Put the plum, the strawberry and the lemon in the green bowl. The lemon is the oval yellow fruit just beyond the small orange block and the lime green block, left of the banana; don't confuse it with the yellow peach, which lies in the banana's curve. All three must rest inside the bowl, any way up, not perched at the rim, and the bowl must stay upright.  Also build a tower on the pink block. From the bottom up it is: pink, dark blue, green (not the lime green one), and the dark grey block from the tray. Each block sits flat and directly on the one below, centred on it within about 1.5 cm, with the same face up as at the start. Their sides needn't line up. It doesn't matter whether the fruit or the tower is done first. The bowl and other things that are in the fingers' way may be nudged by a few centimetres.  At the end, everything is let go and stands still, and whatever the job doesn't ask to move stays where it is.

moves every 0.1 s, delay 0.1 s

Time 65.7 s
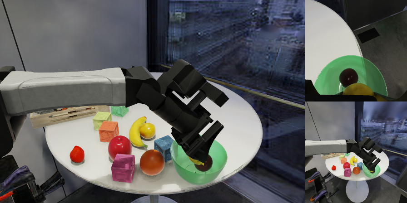C529 R528587348569570518529496404053

R513514511504499496490
R506509508503499498490
R499506506502499500490
R498500505
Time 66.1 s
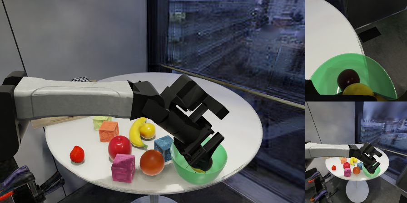C529 R530594348568571519529497404053

R499496505
R501494506503500498490
R501494506503500498490
R501493506503500498490
R501493506503500498490
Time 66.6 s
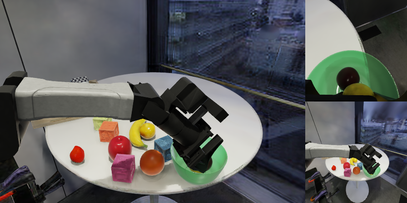C529 R530595348568571518529497404053

R501494505
R500493505
R500493504
R500492503
